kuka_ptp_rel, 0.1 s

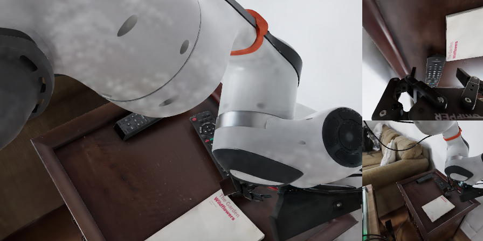R joints -24 42 11 -106 30 141 -121, 616 -70 68, 7 42 -90, -99 15 0, 88. Camera 274 -375 784, 33 53 -78, 85 -53 0

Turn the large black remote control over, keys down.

; hold
